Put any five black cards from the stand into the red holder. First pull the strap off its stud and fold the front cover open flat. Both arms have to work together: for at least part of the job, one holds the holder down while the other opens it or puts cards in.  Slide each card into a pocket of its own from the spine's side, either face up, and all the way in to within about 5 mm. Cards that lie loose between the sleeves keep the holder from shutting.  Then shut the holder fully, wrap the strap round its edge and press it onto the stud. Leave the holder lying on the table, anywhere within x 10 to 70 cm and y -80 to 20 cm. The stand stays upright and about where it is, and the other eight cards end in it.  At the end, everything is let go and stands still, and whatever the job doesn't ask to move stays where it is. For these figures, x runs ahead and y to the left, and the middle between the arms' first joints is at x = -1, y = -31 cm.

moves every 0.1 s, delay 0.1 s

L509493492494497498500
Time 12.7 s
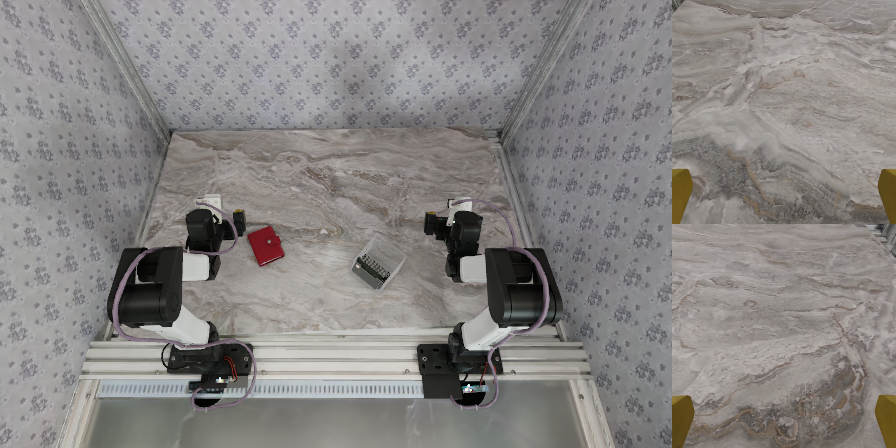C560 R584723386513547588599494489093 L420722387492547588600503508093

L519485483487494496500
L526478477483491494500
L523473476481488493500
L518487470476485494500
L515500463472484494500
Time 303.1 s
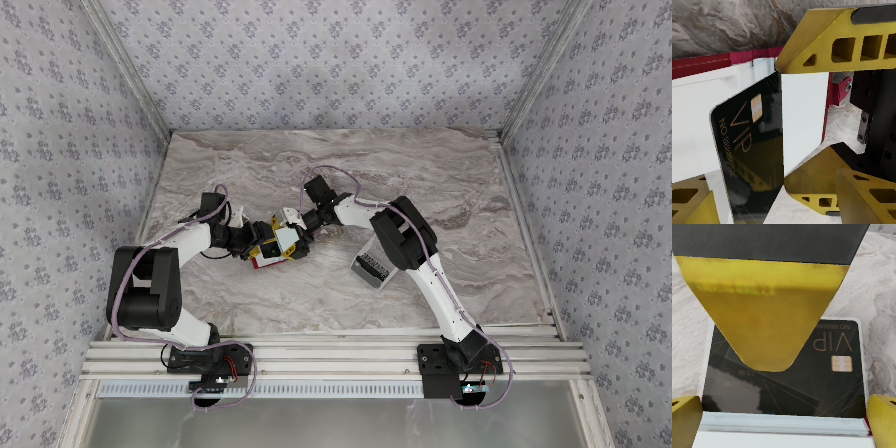C560 R461730366415537462458498591084 L457725364564573524568431526050

L500502501
hold
L500502498
L500502498
L500502497
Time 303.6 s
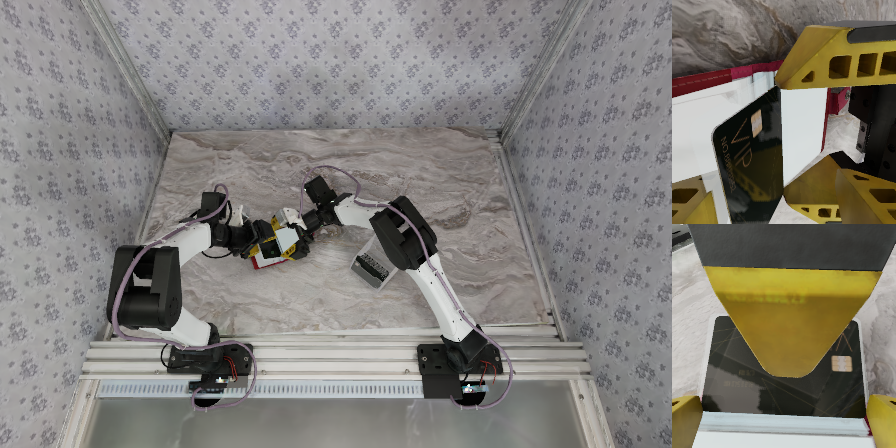C560 R461730366415536461458499591084 L457725365564573526568431526050

L500502497
L500502497
L500501497
L500501497
L500501497
R500501500500500499514 L501501497
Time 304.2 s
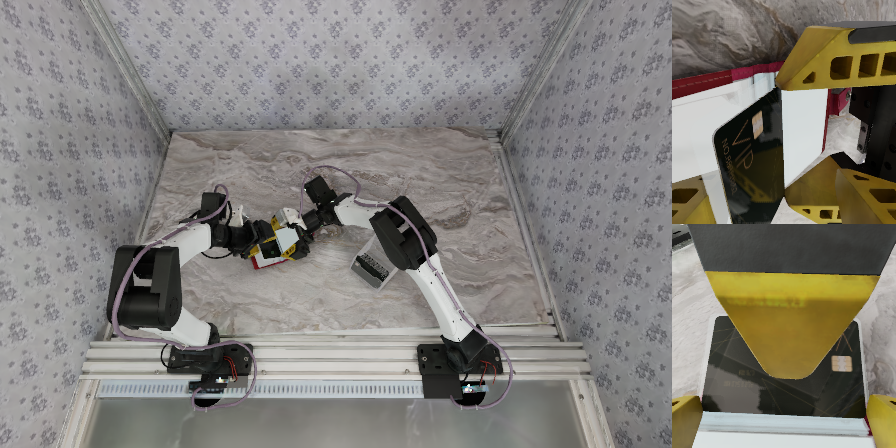C560 R461730366415536461458499591084 L457726365564573526568431526050

R500501500500500499509 L501500498
R500501500500500499506
hold
hold
hold
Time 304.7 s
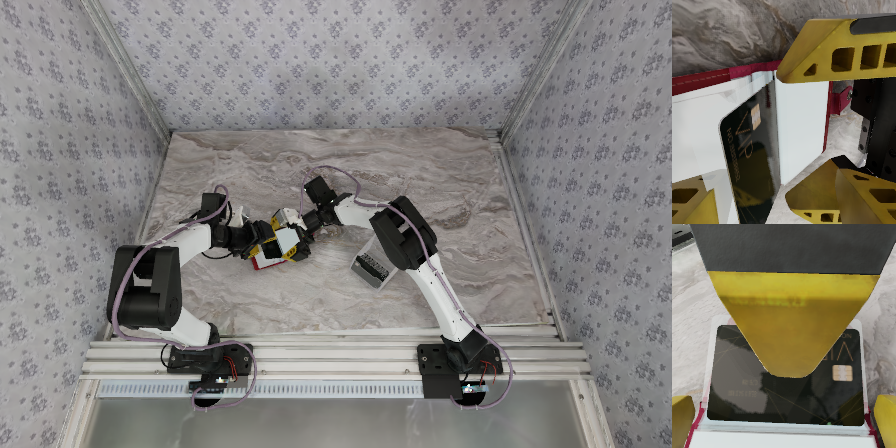C560 R461730366415536461458499591092 L457726365564573526568431526050

R502498502
R504497503
R515490507
R525483512
R533474515
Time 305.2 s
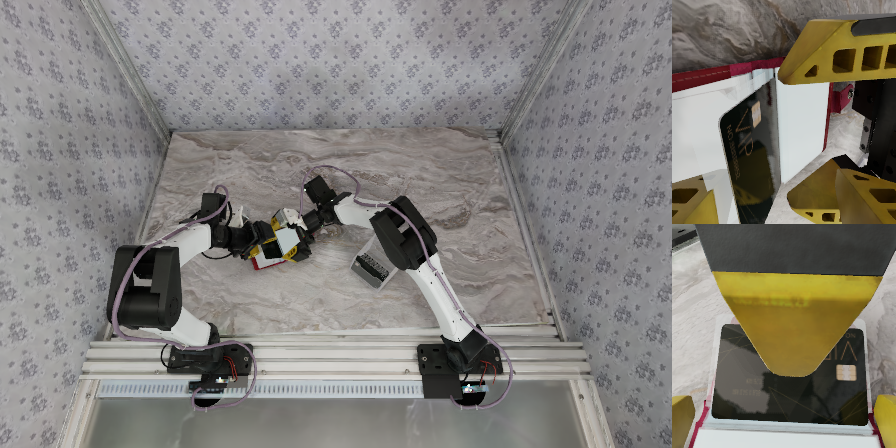C560 R462730365416537460457500590092 L457726364564573525568431527050

R538463520
R539453520503501503500
R527454512503500504500
R522450500506497500500
R520449491509495495500
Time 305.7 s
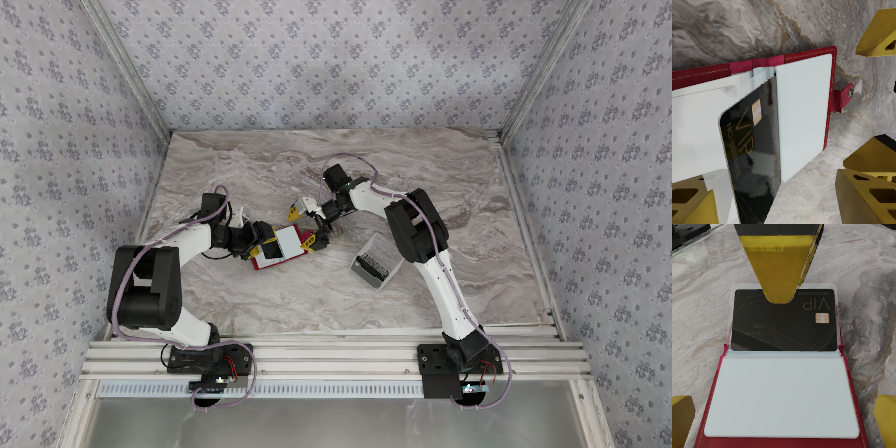C560 R475725373416538461459502591092 L457726364564573525568431527050

R525453484513494489500 L508495504
R531459482516493484500 L516489508
R537468479518493480500 L523487512
R541477477518492478500 L524485518
R547484473518492476500 L523487521501496502500
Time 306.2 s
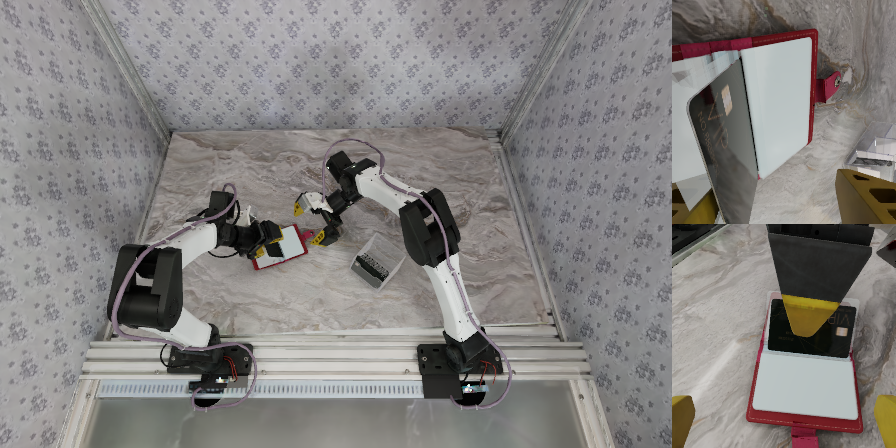C560 R483714368427556462451494587092 L465723364566572521567431525050

R550488470517492475500 L523489523502495502500
R554494468516492474500 L522493525503495502500
R555497469516492474500 L521497526504495502500
R544499477512494480500 L512498525505495502500
R540499480512495482500 L491495517506495502500
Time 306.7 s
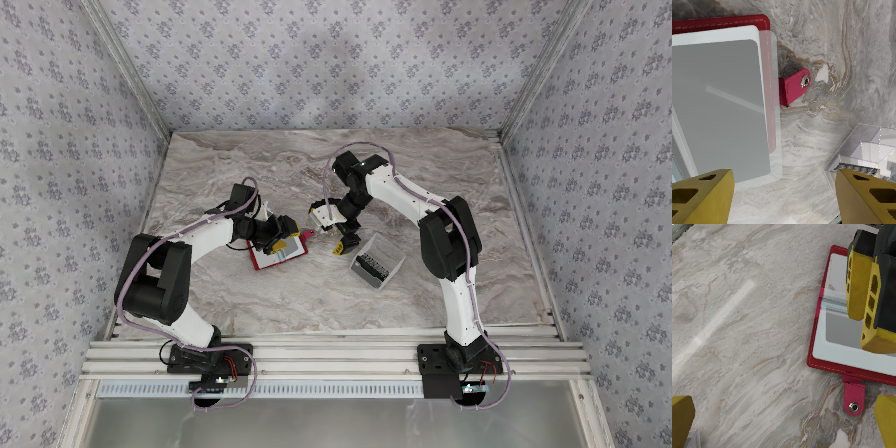C560 R496711359445577467441492580092 L474723366565573518568432528050

R539500482511496483500 L472492509507495501500
R540500480512496482500 L461492503507496501500
R540499480513495482500 L456493493506498501500
R540499481513495482500 L458494485505501501500
R539501482512495482500 L461496481504503501500
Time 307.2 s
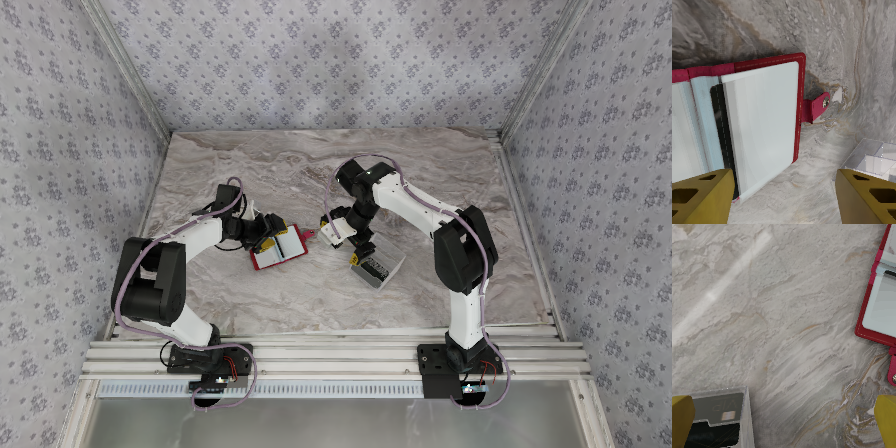C560 R505712352461589474434493575092 L463724368563574524567432531050

R538503485512496482500 L462499479504504501500
R535503487512496483500 L466501480504505501500
R532502489511497484500 L471501481504505500500
R529500491510497486500 L477500483503505500500
R525499494509498489500 L484499486503504500500
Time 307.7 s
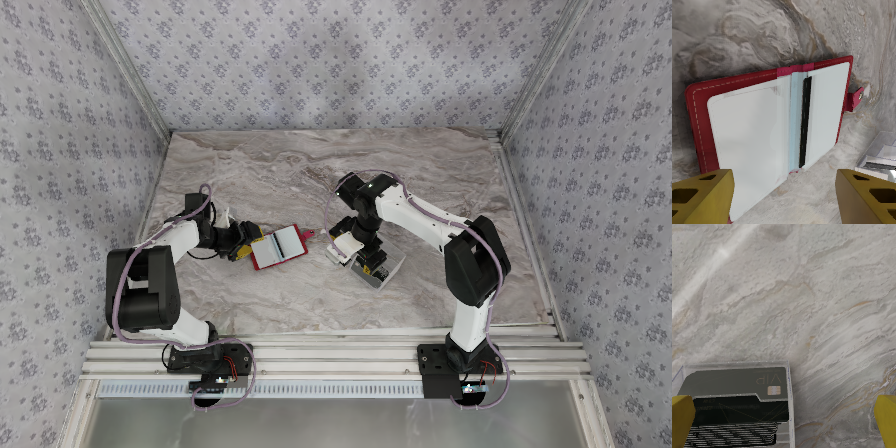C560 R513715347478596482429497570092 L448725363563573525567432531050

R525502494508499490500 L492498489503504500500
R523503494508499491500 L497498492502503500500
R521504495508499491500 L499497494502503500500
R518503498508499493500 L499497495
R517502499508500494500 L499497496
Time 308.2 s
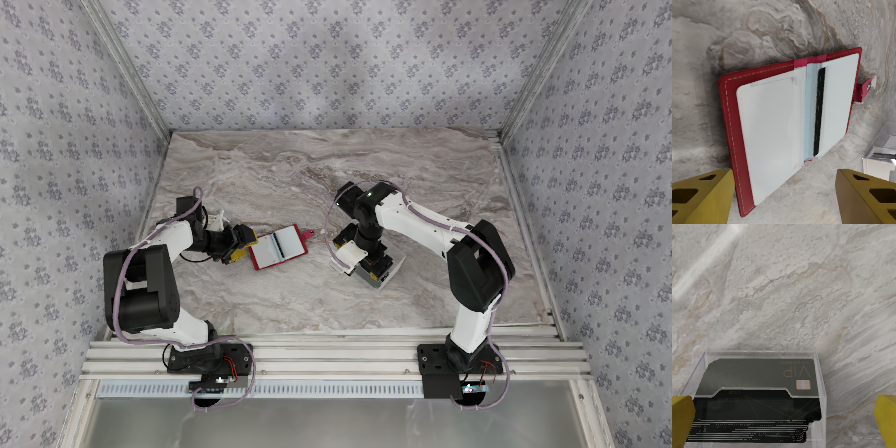C560 R517717344488598485426501568092 L446725361564573524567432528050

R517502500508500494500 L498497497
R516501499509500494500 L498497497
R514499500508500495500 L499498498
R513497501507501497500 L500499498
R512495502506501498500
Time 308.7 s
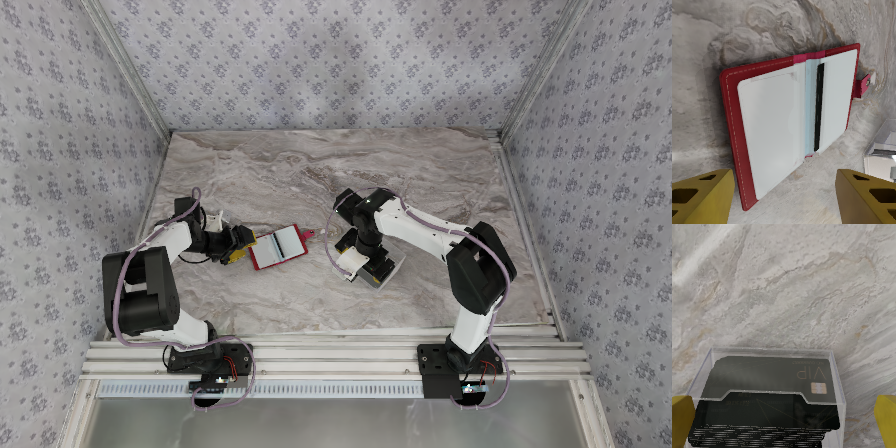C560 R519720343492599488425502566092 L445724360564573525568431526050

R512495502506502498500
R512495501505502497500
R512495501505502497500
R510496501504501498500
R507498501503501498500
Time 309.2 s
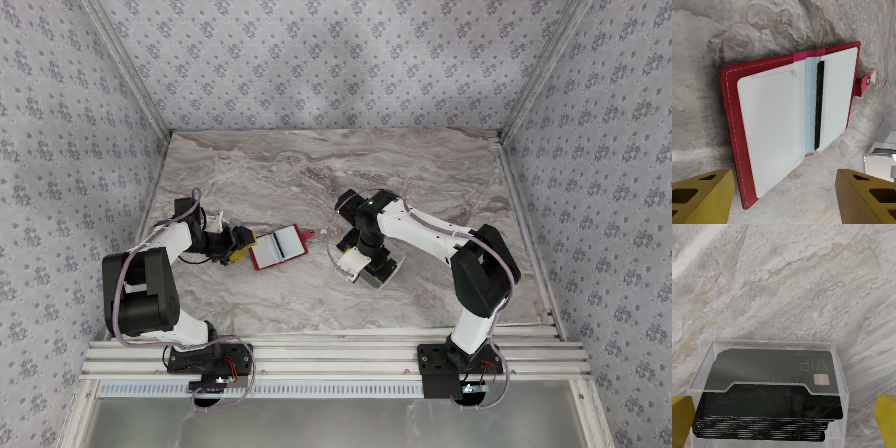C560 R521719343493599492425500566092 L445724360564573524568431526050

R504500501
R502501501
hold
hold
hold
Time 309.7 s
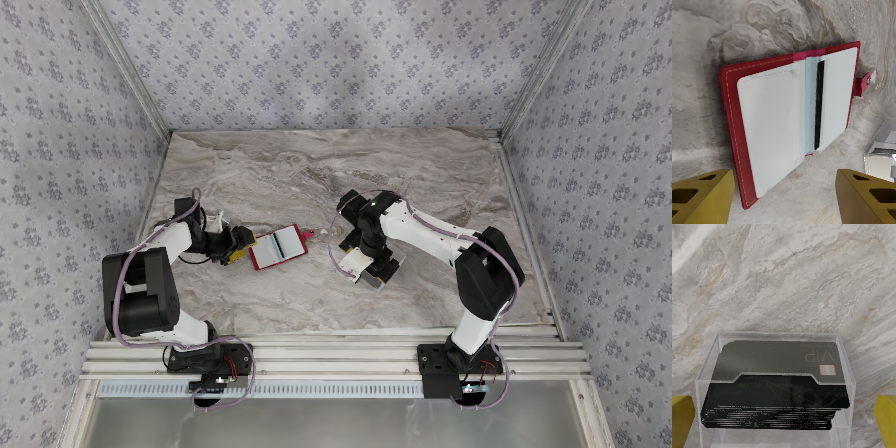C560 R522719344494600494425500566092 L445724360564573524568431526050

hold
R500501501499501501500 L502505501500499500495
R501502502 L503509500500498500495
R501502502500502500500 L504512501500498500495
R501502503 L504510505501497501495
R501502503 L503508509503498501495
